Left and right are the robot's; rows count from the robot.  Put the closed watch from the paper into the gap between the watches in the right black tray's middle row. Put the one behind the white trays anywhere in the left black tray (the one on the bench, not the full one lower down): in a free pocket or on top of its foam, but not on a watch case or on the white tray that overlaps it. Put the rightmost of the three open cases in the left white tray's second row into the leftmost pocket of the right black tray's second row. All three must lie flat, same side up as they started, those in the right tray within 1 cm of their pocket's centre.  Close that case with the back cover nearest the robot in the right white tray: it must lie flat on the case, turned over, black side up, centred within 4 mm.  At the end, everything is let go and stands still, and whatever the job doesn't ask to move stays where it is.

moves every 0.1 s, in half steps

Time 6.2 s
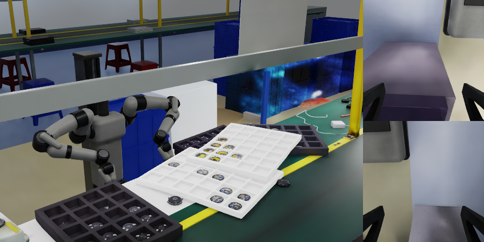C520 R416780695498600503566503425089e341692696 L486779757503600501431501572089e488691833

R500480500 L500480500 B500500501
R503456494 L501460499
R501434499 L501436499
R502414489 L506420497
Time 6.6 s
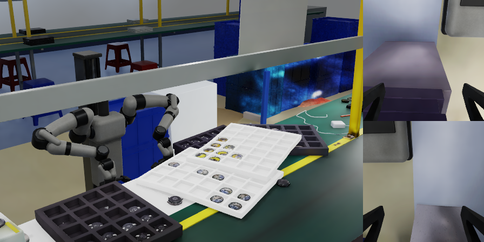C520 R416773696497600504567505426089e340688697 L485771757502600502431500572089e486687834

R502422489e492434526 L506426497e476438508
R501436490e497438527 L506440497e476442505
R504460487494500497500 L508466497
R511476486493500496500 L505482491
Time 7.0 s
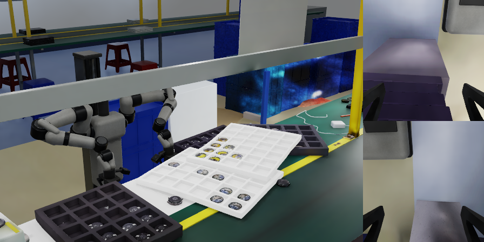C520 R415763696497600503567504425089e339679701 L486761757503600501431502572089e482678835

R503494491
R501496493
R504496493
R504496493
R503496494
R501496496
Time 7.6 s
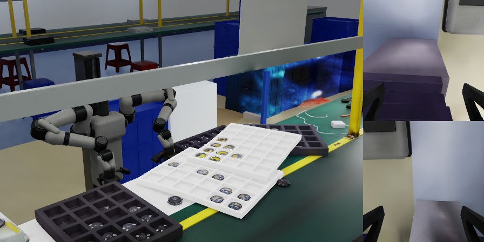C520 R416763695497600503566504425089e339679701 L486761757503600501430502572089e482678835

R500496497
R501498499
hold
hold
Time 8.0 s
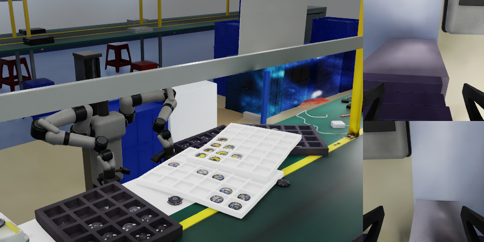C520 R416763695497600502566503425089e339679701 L486761757503600501431501572089e482678835

hold
R500486500e500486500 L500486500e500486500
R500472500e500472500 L500472500e500472500
R500462500e500462497 L503462497e503462500
R499464501e501460493 L501462499e507460498
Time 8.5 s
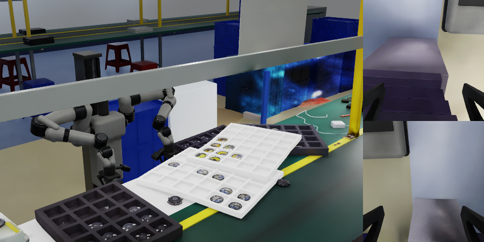C520 R416758694499600501566502425089e338675702 L486756757503600501430501572089e481674836

R497460503e502454489 L500460500e511454497
R497460503e501452487 L500458500e513452498
R497472503e502464486 L500470500e514464497
R499470504e502464486 L501468499e511462497
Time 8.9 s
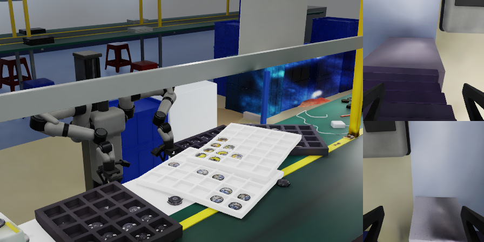C520 R416752694498600501566502424089e338669703 L486751757502600502430500572089e481668836

R500468503e502462489 L503462497e511460497
R499462504e502456486 L503458497e514454497
R499472504e504464484 L500470500e515464495
R499470504e502464486 L503466497e514462497
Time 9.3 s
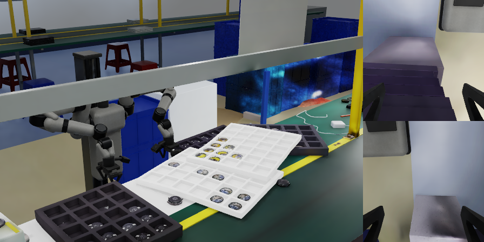C520 R416747694498600501565502424089e338663703 L486746757502600502430500572089e481663836

R499468504e501462487 L503462497e513460498
R500458503e502454489 L500456497e510452498
R500456503e501452487 L503454497e511452497
R499472504e502466486 L500470500e514464497
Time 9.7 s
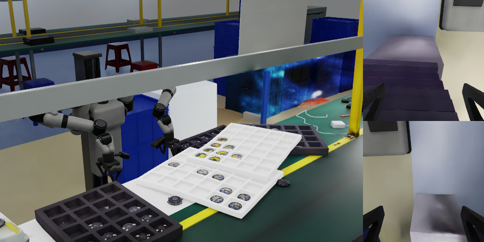C520 R416741694498600501565502424089e338658703 L486740757502600502430500572089e481657836

R499470504e501464487 L500468500e513464498
R499466504e501462490 L501462499e510460498
R499462504e501456487 L503458500e511454497
R499472504e502466486 L501468499e514464497
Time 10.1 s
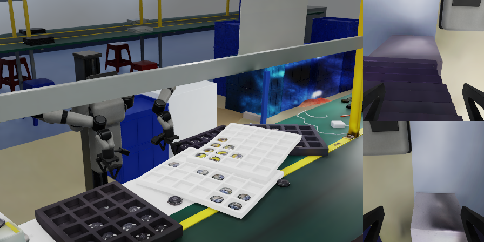C520 R416735694498600501565502424089e338653703 L486735757502600502430500572089e481652836

R499470504e501464487 L501468499e513464498
R499466504e501462487 L501464499e511460497
R499462504e502456486 L503458500e513454498
R497472506e502464486 L501470501e514464497
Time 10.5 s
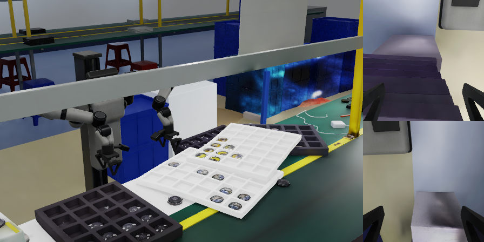C520 R416730694498600501565502424089e338648703 L486729757502600501430500572089e481647836

R499468501e502462486 L501468501e514462497
R500466503e501462487 L503462497e511460497
R500458503e502454489 L501454496e511452497
R499458504e501454487 L503454497e511452497
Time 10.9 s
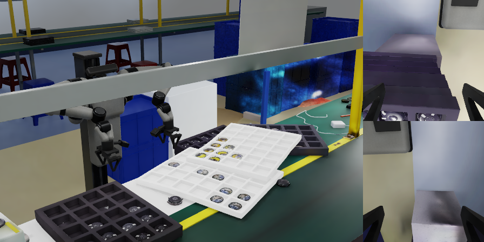C520 R416725694498600501565502424089e338642703 L486723757502600501431501572089e481642836

R499470504e502464486 L501470501e513464498
R499470504e501464487 L503468500e511464497
R497468506e501462490 L504462498e510460498
R497462506e501456487 L504458498e511454497
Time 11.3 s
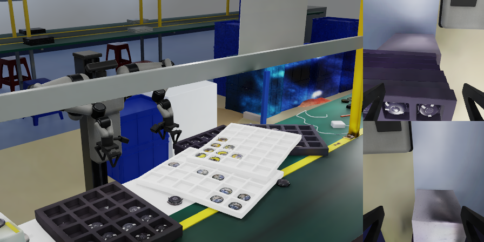C520 R416720694498600501565502424089e338637703 L486718757503600501430501572089e481636836

R499470504e502464486 L501470501e514464497
R499470501e501464487 L503468500e513464498
R499468504e501462487 L501464499e511462497
R499462504e502456486 L503458497e514454497
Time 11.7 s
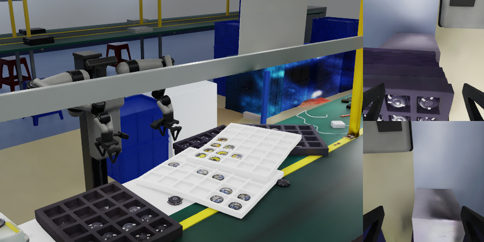C520 R416714694498600501566502424089e338632703 L486713757503600501430501572089e481631836

R499470504e502464486 L500470500e514462497
R497470503e502462486 L503468500e513462498
R499466501e501462487 L503464500e511460497
R500458503e502454489 L504456498e510452498
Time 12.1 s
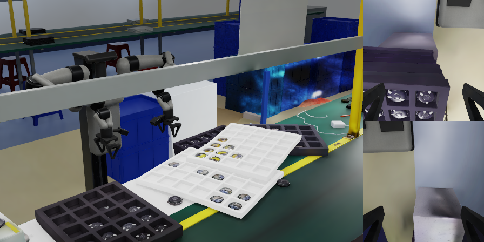C520 R416709694498600502566503425089e338626702 L486708757502600502430500572089e481626836

R499458504e501454487 L504452496e511452497
R499470504e502464486 L500470500e514464497
R500468503e501464487 L501468499e511464497
R499468504e501462490 L504462498e510460498
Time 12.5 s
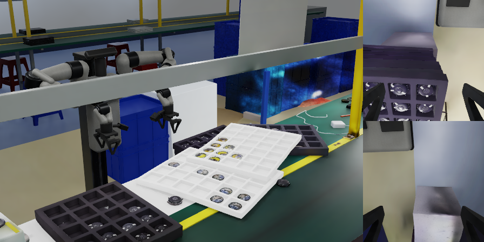C520 R416704694498600501565502424089e338621702 L486702757502600501430500572089e481620836

R499462504e501456487 L504456498e513454498
R497472503e502466486 L503470500e514464497
R499470504e501464487 L501468499e513462495
R499468504e502462489 L503462497e511460497
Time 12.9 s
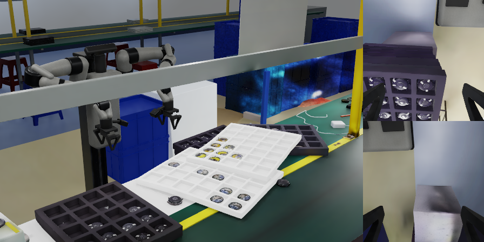C520 R416698694498600501565502424089e338616702 L486697757502600502430500572089e481615836

R499462504e502456486 L503456497e514454497
R497472503e501464484 L501470499e515464495
R499470501e502464486 L503466497e514462497
R499468501e501462487 L503462497e513460498
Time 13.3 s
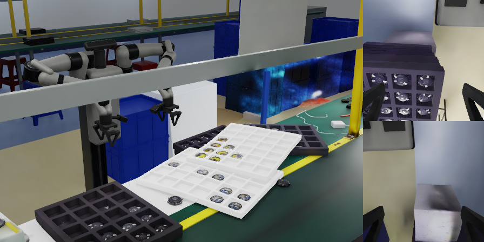C520 R416693694498600502565503424089e338610702 L486692757502600502430500572089e481610836

R500458503e502454489 L503454497e510454498
R499456504e501452487 L504454498e511452497
R499470504e502464486 L501470501e513464498
R499470504e501464487 L503466497e511462497
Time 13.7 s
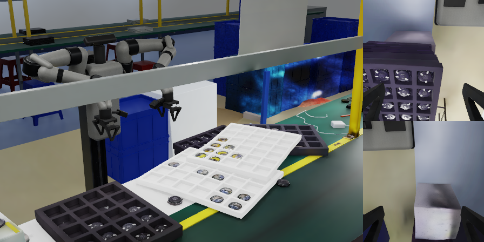C520 R416687694498600501566502424089e338604702 L486686757502600502431500572089e481604836

R499466504e501462490 L504462496e511460497
R499462504e501456487 L504456498e513454498
R497472503e502464486 L501470499e514464497
R499470501e501464487 L503466497e513462498
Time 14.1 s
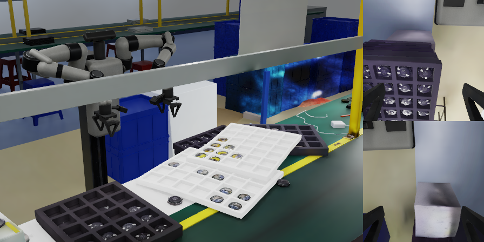C520 R416682694498600502566503424089e338599703 L486681757501600502430499572089e481598836

R499468501e501462487 L504462498e511460497
R500458503e501454490 L506454497e510454498
R500456503e502454489 L503454497e510452498
R499458504e501452487 L500456500e514450497
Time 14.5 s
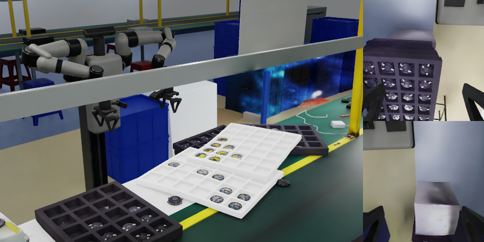C520 R416676694499600501566502425089e338593703 L486674757503600501430501572089e481593836

R497474506e502466486 L503470500e514464497
R496474504e502464483 L503470500e517464497
R496468504e502460483 L501466499e515460495
R497474503e502466486 L503470500e514466497
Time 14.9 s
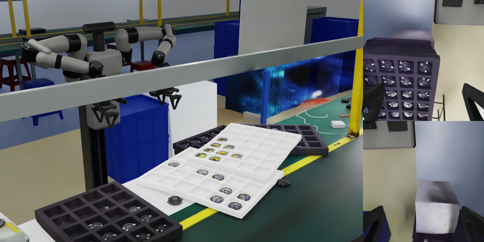C520 R416671694498600502565503424089e338588702 L486670757502600502430500572089e481588836

R500468503e502464489 L503464497e510462498
R500464503e501462490 L503462497e510460498
R500460503e501456487 L503458497e511454497
R497472503e502464486 L503470500e514464497
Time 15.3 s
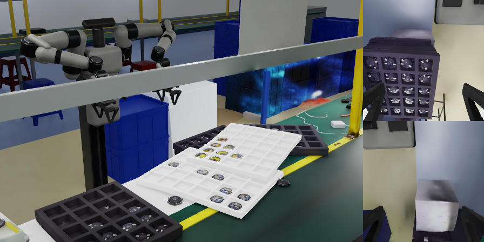C520 R416665694498600501565502424089e338583703 L486665757502600502430500572089e481583836

R499470501e501464487 L503468500e513464498
R500480503e501474487 L504476498e510472498
R500488503e502482486 L503484497e514480497
R497492503e501486487 L500492500e513486498
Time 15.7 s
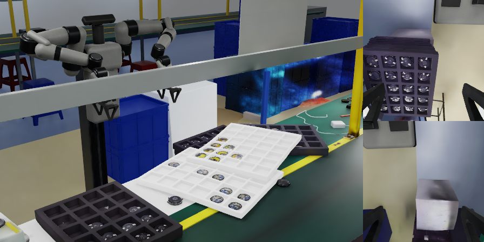C520 R416663694498600502565503424089e338579702 L486662757501600502430499572089e481579836

R500496503e501492490 L506492497e510490498
Re501496490 L506494497e508494500
Re501496490 L506494497e508494500
L503494497e510494498
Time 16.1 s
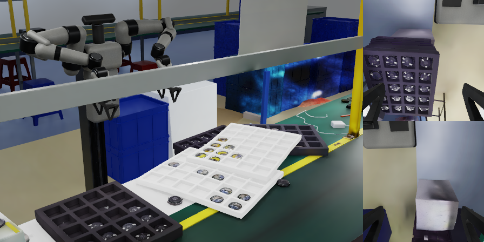C520 R416662694498600502566503425089e339579702 L486661757502600502431500572089e481579835

Le508494497
Le508494497
Le508494497
Le508494497
B505500500
B510499500
B515499500
B518498500
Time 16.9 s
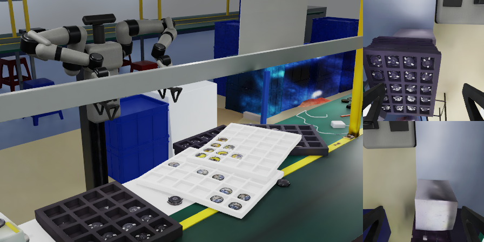C520 R417662693498600502566503425089e340579701 L487661755502600501431501572089e483579834

B519498500
B519497500
B519497500
B519497500
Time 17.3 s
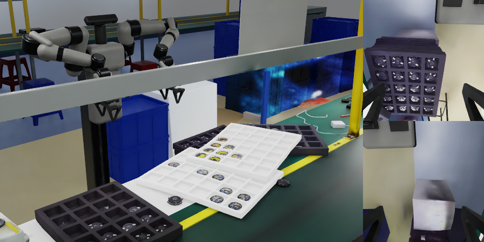C520 R420662689498600502566503425089e343579697 L490661751502600501431501572089e486579830

B519497500
B519498500
B519498500
B519498500
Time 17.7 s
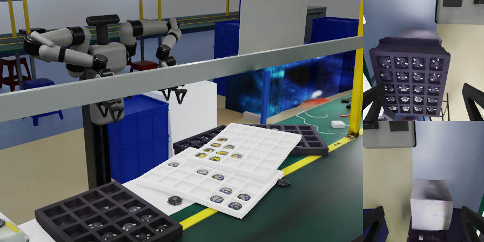C520 R423662685498600502566503425089e346579693 L493661747502600501431501572089e489579826

B519497500
B519497500
B520497500
B520498500
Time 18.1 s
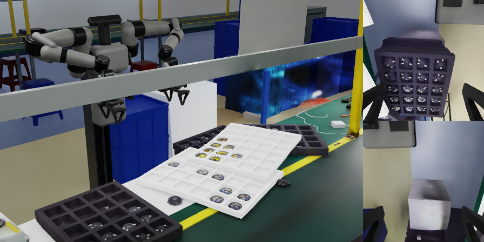C520 R426662681498600502566503425089e349579689 L496661744502600501431501572089e492579822

B520498500
B519498500
B519497500
B519497500
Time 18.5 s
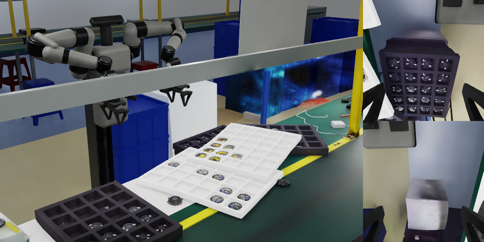C520 R429662677498600502566503425089e352579685 L499661740502600501431501572089e495579818

B519497500
B519497500
B519498500
B519498500
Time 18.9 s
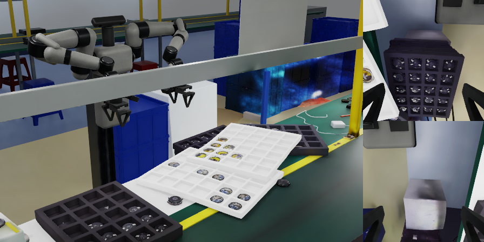C520 R432662673498600502566503425089e355579681 L502661736502600501431501572089e498579814

B519498500
B519497500
B520497500
B519497500
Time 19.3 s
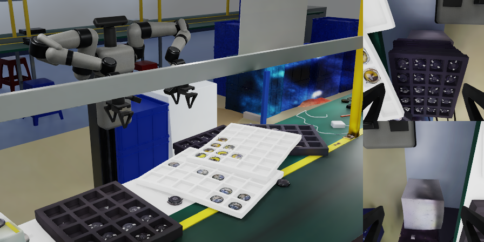C520 R435662669498600502566503425089e358579677 L505661732502600501431501572089e501579810

B520497500
B519498500
B519498500
B519498500
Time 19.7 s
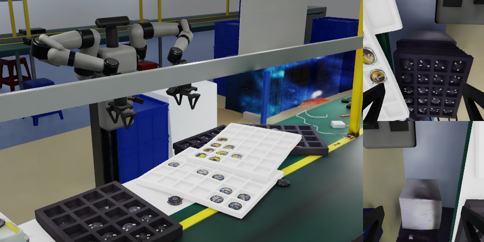C520 R438662666498600502566503425089e361579673 L508661728502600501431501572089e504579806

B519497500
B519497500
B519497500
B519497500
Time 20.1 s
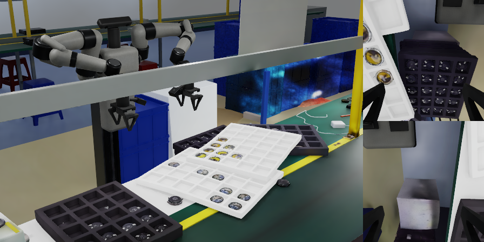C520 R441662662498600502566503425089e364579669 L511661724502600501431501572089e507579802

B520498500
B520498500
B520498500
B519498500
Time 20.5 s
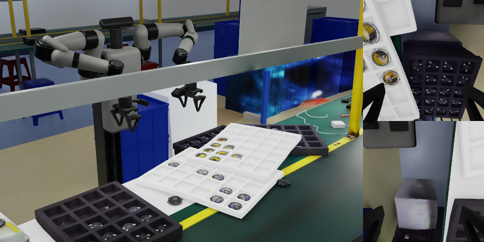C520 R445662658498600502566503425089e367579665 L514661720502600501431501572089e510579799

B519497500
B519497500
B519497500
B519497500
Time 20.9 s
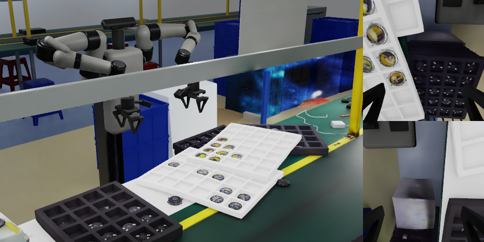C520 R448662654498600502566503425089e370579661 L517661716502600501431501572089e513579795

B519497500
B519498500
B519498500
B520498500
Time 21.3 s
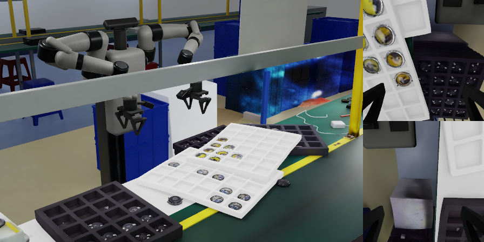C520 R451662650498600502566503425089e373579657 L520661712502600501431501572089e516579791

B520497500
B520497500
B519497500
B519497500
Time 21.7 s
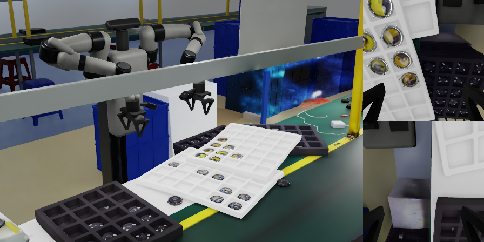C520 R454662646498600502566503425089e376579653 L523661708502600501431501572089e519579787

B519498500
B519498500
B519498500
B519497500
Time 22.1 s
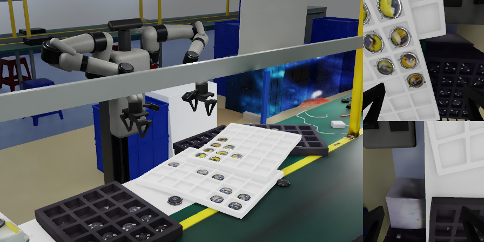C520 R457662642498600502566503425089e379579649 L527661704502600501431501572089e522579783

B519497500
B519497500
B519498500
B519498500
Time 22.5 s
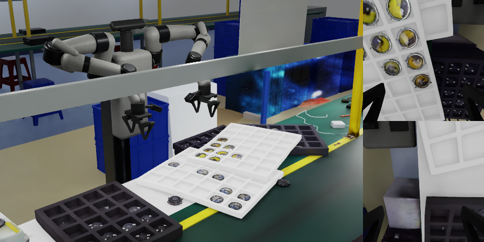C520 R460662638498600502566503425089e382579645 L529661700502600501431501572089e525579779

B519498500
B519497500
B520497500
B520497500
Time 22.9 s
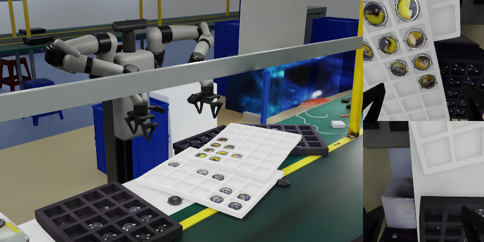C520 R463662634498600502566503425089e385579641 L532661696502600501431501572089e528579775

B520497500
B519498500
B519498500
B519498500
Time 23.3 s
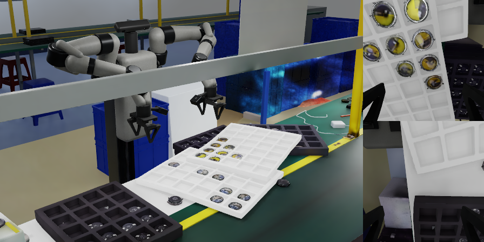C520 R466662630498600502566503425089e388579637 L536661692502600501431501572089e531579771

B519497500
B519497500
B519497500
B519497500
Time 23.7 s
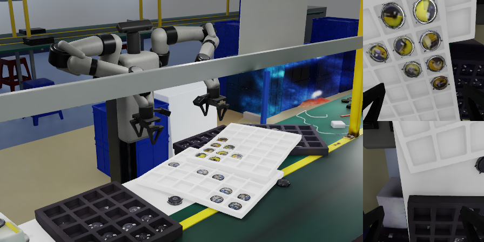C520 R469662626498600502566503425089e391579633 L539661688502600501431501572089e534579767

B519498500
B514498500
B510499500
B505499500
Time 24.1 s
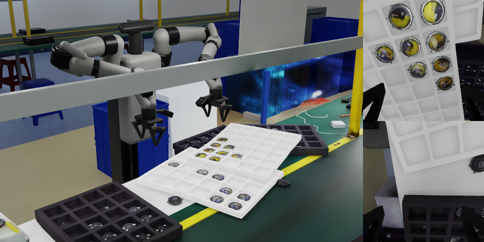C520 R471662623498600502566503425089e393579630 L541661685502600501431501572089e536579764

hold
hold
hold
hold
R510500507500494500470 L503500503500500500471
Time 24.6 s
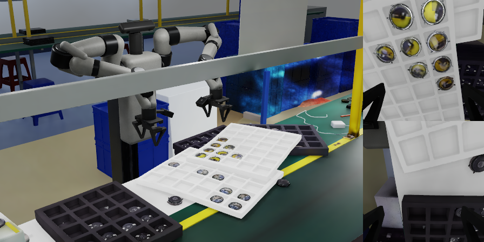C520 R471662623498600501566502425083e394580630 L541661685502600501431501572083e536579764

R519504512500490500470 L506502505500502500471
R543512530503480500483 L512506511500504500484
R559518542503474500500 L519508518500506500500
R583526558503462500500e588512467 L528514529501508501500e477478519
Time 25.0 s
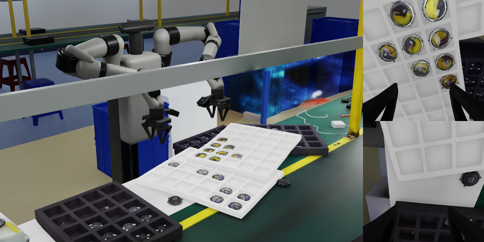C520 R480665628498600501576502435059e402583626 L543663687502600501434501575060e535578766

R594532569501456501500e606514468 L532518533501510501500e475478521
R611526571500452500500 L542514534500510500500
R621520570498450496500 L549510532497514500500
R611528574501450499500 L554522548500514500500
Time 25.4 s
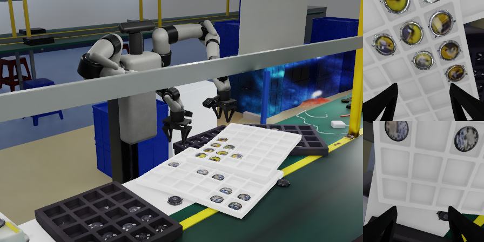C520 R501671640499600501592501461059e423588621 L552666692502600499441502581060e531576770

R610530576501450499500 L553530555501514501500
R606532577501450501500 L551532556502514504500
R606532580501450501500 L554528553500516503500
R605532579500452500500 L551526551501514501500
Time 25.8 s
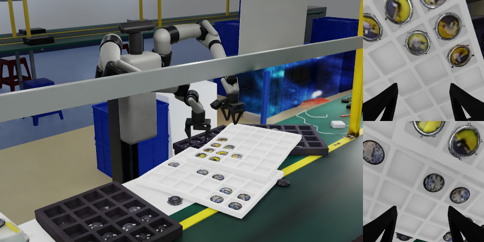C520 R522677653499600500600501493059e444595622 L562672703500600500451500587060e529576774

R603532577500452500500 L548522545500514500500
R589530566501458501500 L542518537500512500500
R574528556503464500500 L538516533500510500500
R542546534500480500500 L529512524500510500500
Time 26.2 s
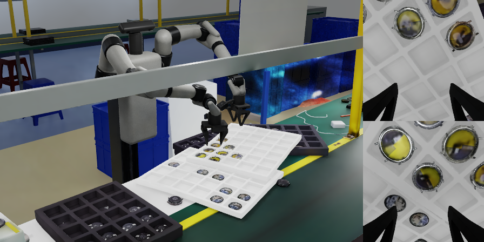C520 R539684664500600500598500520059e460603628 L570676710500600500458500591060e529577774

R518560519500494500500 L522510520500508500500
R502556510 L516506515
R497544506 L513504509500504500500
R503518503 L509500505
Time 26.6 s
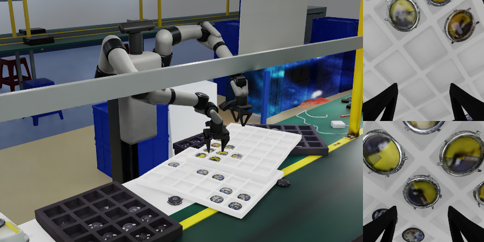C520 R540693665499600501598500520059e463608631 L572677712500600500461500592060e529577774

R503506503 L504498501
hold
hold
hold
hold
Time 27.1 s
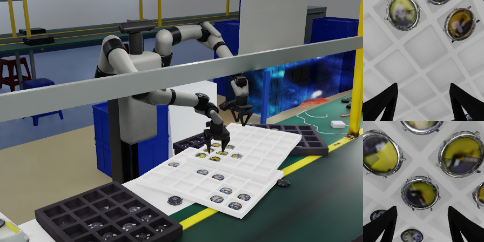C520 R540693666500600501598500521059e463609631 L573677712500600500461500592060e529577774

hold
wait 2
R497506500500502500500
R493514499500504500500
R493522499
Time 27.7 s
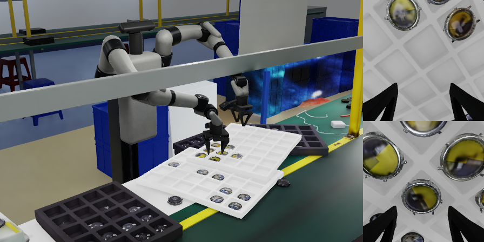C520 R540695666500600501598500520059e463610631 L573677712500600500461500592060e529577774

R497522497
R500512497
R501508501
R501510501
